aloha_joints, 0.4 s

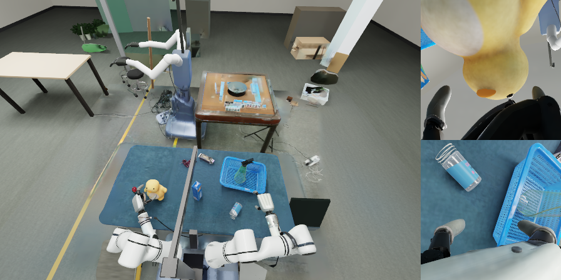R joints 9 -65 -3 -91 -92 89 -11, 318 -375 186, 41 33 -85, 87 15 48, 75, tips -1 81 136, -12 142 155, -14 80 84, -31 80 76, -48 86 70. L joints -14 -110 -4 -75 54 111 -19, 368 347 169, 85 -52 7, 48 82 31, 100, tips 20 64 143, 30 157 144, 27 79 93, 41 82 81, 57 89 63. Camera -101 -62 1304, 64 0 -77, 2 -100 2
[-0.245, -1.922, -0.078, -1.316, 0.945, 1.941, -0.327, 0.94, 0.020, 0.064, 0.143, 0.030, 0.157, 0.144, 0.027, 0.079, 0.093, 0.041, 0.082, 0.081, 0.057, 0.089, 0.063, 0.154, -1.136, -0.055, -1.596, -1.607, 1.550, -0.199, 0.71, -0.001, 0.081, 0.136, -0.012, 0.142, 0.155, -0.014, 0.080, 0.084, -0.031, 0.080, 0.076, -0.048, 0.086, 0.070]

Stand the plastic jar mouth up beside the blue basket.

[-0.180, -1.624, 0.059, -1.553, 1.136, 1.939, -0.116, 1.00, 0.020, 0.064, 0.143, 0.030, 0.157, 0.144, 0.027, 0.079, 0.093, 0.041, 0.082, 0.081, 0.057, 0.089, 0.063, 0.187, -1.266, -0.144, -1.503, -1.839, 1.540, -0.572, 0.71, -0.001, 0.081, 0.136, -0.012, 0.142, 0.155, -0.014, 0.080, 0.084, -0.031, 0.080, 0.076, -0.048, 0.086, 0.070]
